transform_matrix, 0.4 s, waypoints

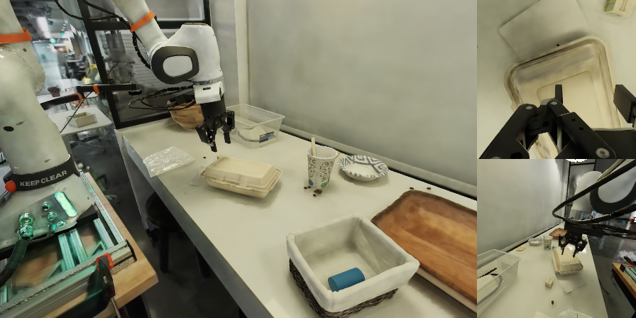R 441 -109 128, 13 2 -99, 99 9 13, 58. Camera 34 -681 430, 57 68 -45, 75 -66 -5
matrix: -0.088 0.988 0.127 0.441 0.996 0.087 0.017 -0.109 0.006 0.128 -0.992 0.128; gripper: 0.058

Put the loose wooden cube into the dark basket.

matrix: 0.170 0.985 0.002 0.499 0.985 -0.170 0.001 -0.027 0.002 0.002 -1.000 0.109
